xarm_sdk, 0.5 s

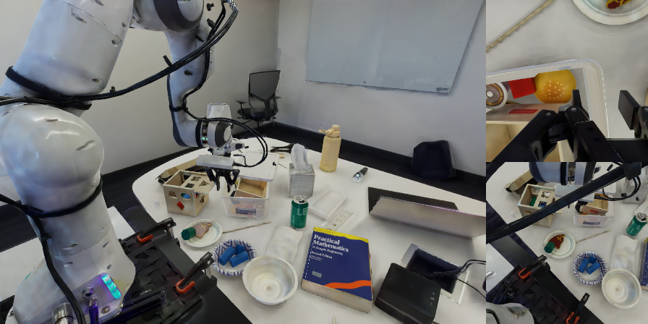R 497 177 129, 0 0 -100, -49 87 0, 42. Camera -16 -470 649, 63 65 -44, 71 -70 -2
arm.set_servo_cartesian([497.2, 176.8, 128.8, -179.9, -0.3, -151.0])
arm.set_gripper_position(412)

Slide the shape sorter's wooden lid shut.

arm.set_servo_cartesian([477.8, 212.9, 128.0, -179.9, -0.3, -151.0])
arm.set_gripper_position(405)
